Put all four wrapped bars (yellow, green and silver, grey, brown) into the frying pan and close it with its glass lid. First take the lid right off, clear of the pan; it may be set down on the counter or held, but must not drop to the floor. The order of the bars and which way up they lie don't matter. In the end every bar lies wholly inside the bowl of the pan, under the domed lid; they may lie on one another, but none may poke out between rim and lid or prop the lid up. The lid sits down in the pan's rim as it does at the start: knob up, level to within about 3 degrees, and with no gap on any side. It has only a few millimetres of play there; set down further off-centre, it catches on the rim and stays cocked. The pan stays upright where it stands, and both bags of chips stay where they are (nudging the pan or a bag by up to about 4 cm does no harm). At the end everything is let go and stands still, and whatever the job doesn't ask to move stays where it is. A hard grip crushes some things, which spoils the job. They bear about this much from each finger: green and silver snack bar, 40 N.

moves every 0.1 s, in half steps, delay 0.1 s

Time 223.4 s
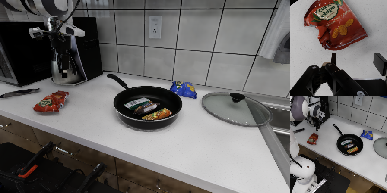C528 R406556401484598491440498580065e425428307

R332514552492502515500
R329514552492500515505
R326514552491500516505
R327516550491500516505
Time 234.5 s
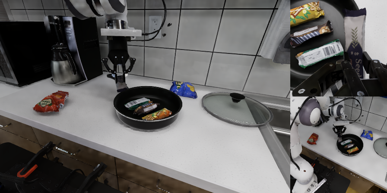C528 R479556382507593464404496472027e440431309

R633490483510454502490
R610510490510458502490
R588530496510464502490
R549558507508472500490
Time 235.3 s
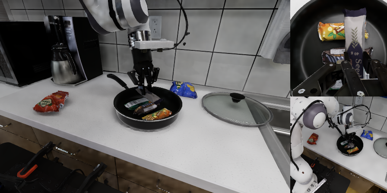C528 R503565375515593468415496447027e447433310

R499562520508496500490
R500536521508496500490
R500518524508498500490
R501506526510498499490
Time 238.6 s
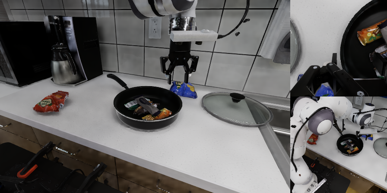C528 R536554377503599488401502489064e458437308

R645506539525564504508
R648504542527564500505
R651502542527564497508
R655502544527564494505
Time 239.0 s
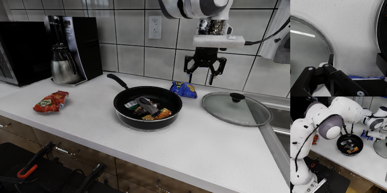C528 R558554379501600500403501523073e468445310

R656502542527564492508
R658504544526564490500
R654508542525562489507
R651510545523560487500
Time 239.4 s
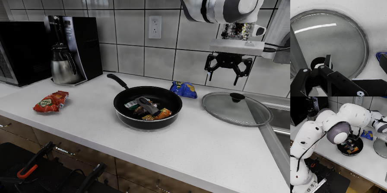C528 R581554381509599512416501555083e477454313

R627530542518550487505
R605546542515540489500
R570556539512524492500
R543558536509514495500
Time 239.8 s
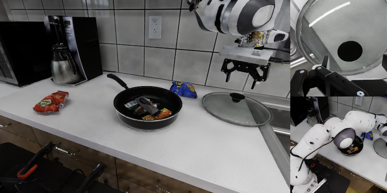C528 R599559382519597516434501575088e484466315

R524538532506506497500
R513516526
R506500524
R503492521
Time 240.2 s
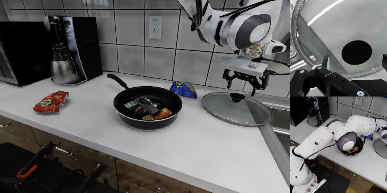C528 R602566384521596517438500578088e487473317

R502492520
R500494518
R498498515
R495502510
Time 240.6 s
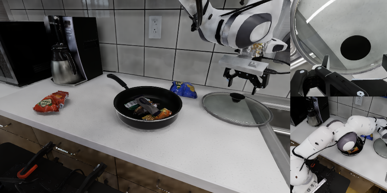C528 R603564385522596518439499579088e487474317

R493504507
R494502503
hold
R499498496
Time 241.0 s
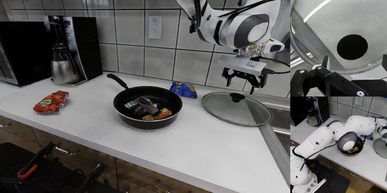C528 R603565387522596518438499578088e487475318

R499498496
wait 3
R500514500
R503528500
R503544500
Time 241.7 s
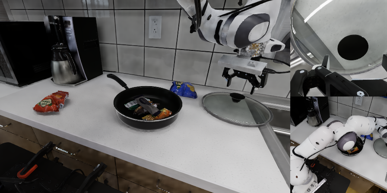C528 R603565387521596518437500578088e487476318

R504552502
R508548503
R512538505
R515522508503500495500
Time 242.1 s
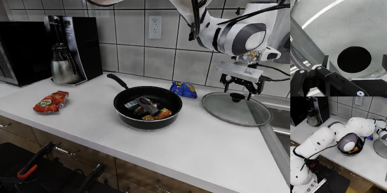C528 R601572386519597516437499578088e488478319

R515510508503500495500
R515502508503500495500
R514498506503500495500
R512498505503500495500
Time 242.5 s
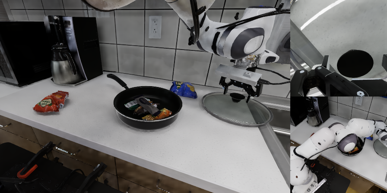C528 R602574386519597516437500578088e488480319

R512500505503500495500
R511502503504500496460
R507502502503500497460
R504502502501500499460
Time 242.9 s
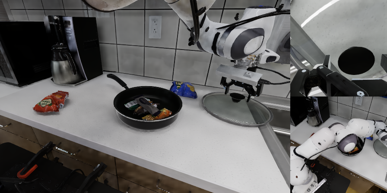C528 R603574386521596517437500578080e488481319

R501500501500500500460
R500500503500500500460
R499500501500500500460
R499500501500500500460
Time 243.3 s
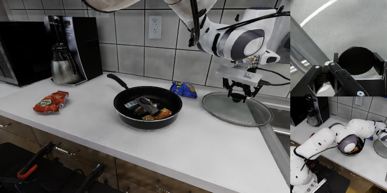C528 R603574387521596518437500578059e488481319

R499500501500500500460
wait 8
R499474499
R499450499
R499410499
R500370497
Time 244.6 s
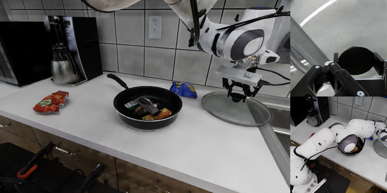C528 R603574387522596518437500578059e488480319

R488336492
R474318489
R432346481
R392382473496504504490
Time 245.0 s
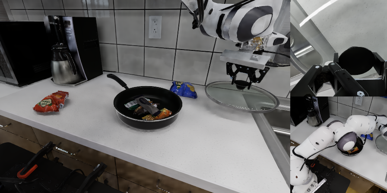C528 R604557389523595520436500577059e486473318

R346430466494504505490
R319460461496504504490
R307472453497504503490
R302474444499506501490
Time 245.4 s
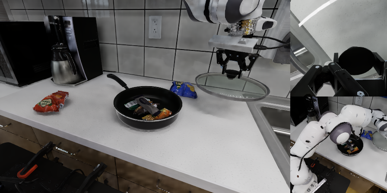C528 R588549390521596519435499576059e476457316

R302470436499506501490
R305466433499506499490
R308464433500506500490
R311464436501506499490
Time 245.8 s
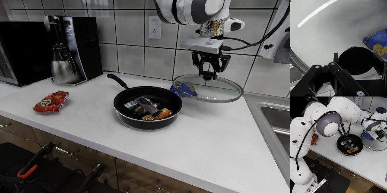C528 R563550388521596518435500576059e462442312

R313464439501506499490
R318466441503506497490
R320466444504506499490
R323466447504506499490
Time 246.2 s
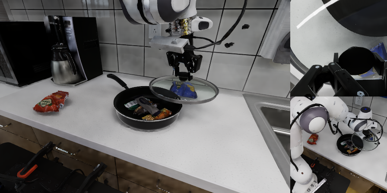C528 R537550385521596516435501576059e450432304

R341466449506506500490
R355466453507508499490
R386466457507508499490
R410466463507506499490
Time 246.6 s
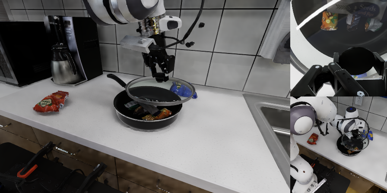C528 R514550381521597515435502576059e440426295

R444466470507506499490
R470468476507506499490
R488470481507506499490
R497470484506506497490
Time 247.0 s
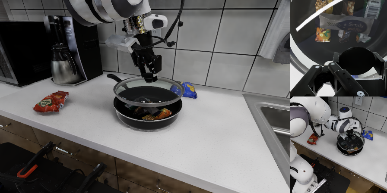C528 R506550379521597516435501576059e436424289

R498472486504506499490
R501472486504506499490
R499474487504504499490
R499478487
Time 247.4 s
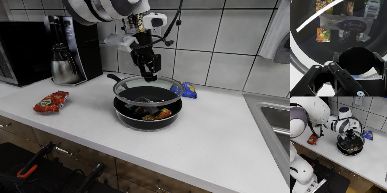C528 R506548379521596517436501577059e435423288

R498488491
R496496496
hold
R500504503
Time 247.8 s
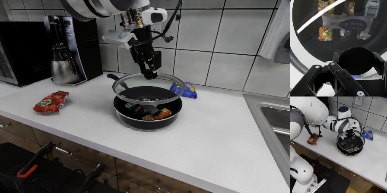C528 R505546377522596518437500578059e434423285

R503504503
R503504503
R504504502
R504504502
R504520502500500503490
R504538504
R504556504
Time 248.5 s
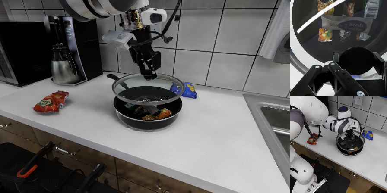C528 R505546377522596518437500578059e434423285

R502568509501498504490
R504562510
R504554510
R504534510
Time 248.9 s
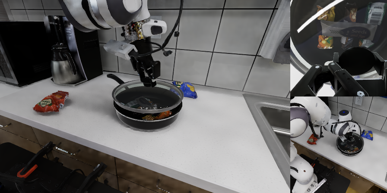C528 R505554376520597516437500578059e437424290

R504518510506498500490
R504506510506498500490
R504500510506498500490
R505500509506498500490
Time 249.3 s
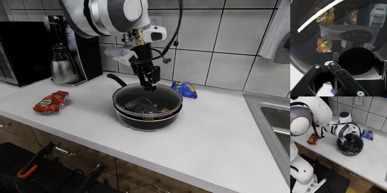C528 R505557376520597516438500578059e438425293

R505500509506498500490
R503504506
R501510504
R500514500
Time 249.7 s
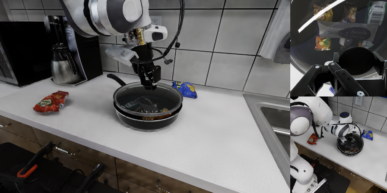C528 R505557377519596518437498578059e438425293

R500518500
R499518499
R499520499
R499520499
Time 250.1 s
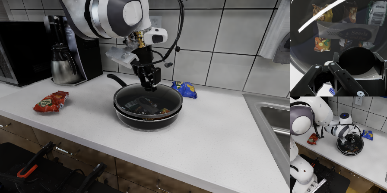C528 R505559377519596518437498578059e439425294

R499520499
R499518499
R499516499
R499512499
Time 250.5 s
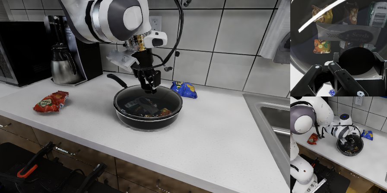C528 R506561377519596518437498578059e440426296

R499508499
R499508499
R499508499
R499506499
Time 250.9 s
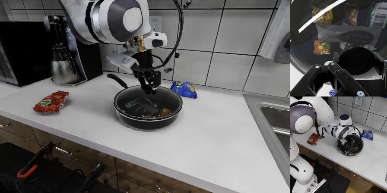C528 R505562377519596518437498578059e440426296

R499506499
R499506499
R499506499
R499506499
R499506499
R499506499
R499506499
R499506499500500500525
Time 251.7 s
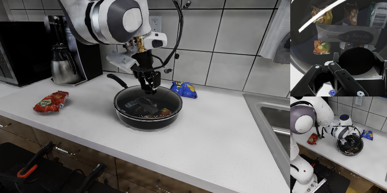C528 R505562378519596519437498578059e440426296

R499506499500500500525
R499506499500500500525
R496506496497500500517
R496502496497500500507
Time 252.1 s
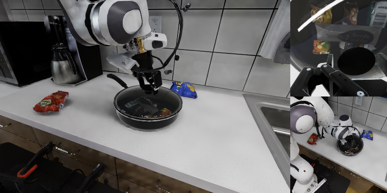C528 R506562378520596519437498577080e440426297

R497498497
R497496497
R497496497
R497496497
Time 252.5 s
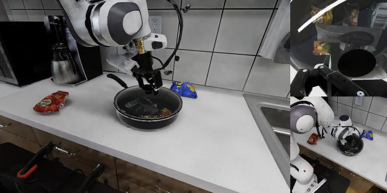C528 R506563378520596519436498577083e440426297

R497496497
R499496496
R499496496
R499480496495502507500
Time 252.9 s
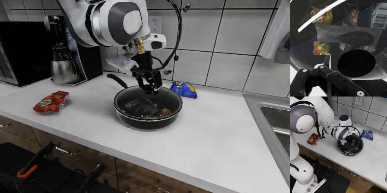C528 R505563378520596519436498577083e440426297

R499462496491502511500
R499432499486500518500
R498410504482498522500
R498398507482498525500
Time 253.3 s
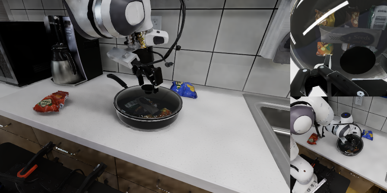C528 R505559376516598512438500578083e439425295

R497396508480498526500
R495414510485496525500
R497430511488496522500
R497460511493496517500
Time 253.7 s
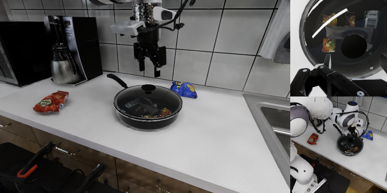C528 R505544375505600502439502579083e437424290

R498482513497496511500
R499498511500496508500
R498504510501496507500
R499506511501496507500
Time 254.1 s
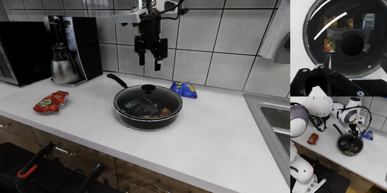C528 R505540375502600499439502579083e437424290

R499504511503496506500
R502504511
R502504511
R501504507
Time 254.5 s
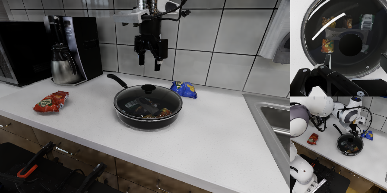C528 R505540376500600500437500578083e437424290

R501502504
hold
hold
hold
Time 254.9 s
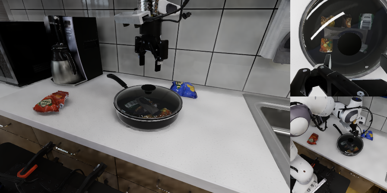C528 R505540377499600500437500578083e438424292

hold
hold
hold
hold
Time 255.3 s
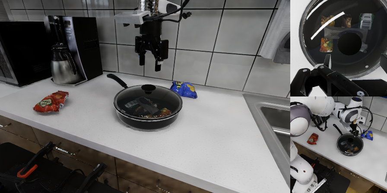C528 R505540377499600500437500578083e438424292

hold
hold
hold
hold
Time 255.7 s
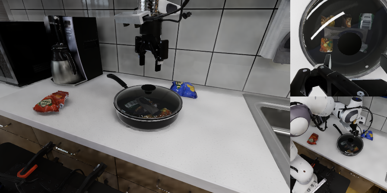C528 R505540377499600500437500578083e438424292

hold
hold
hold
hold
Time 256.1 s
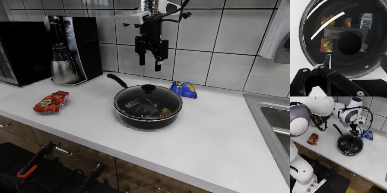C528 R505540377499600500437500578083e438424292

done
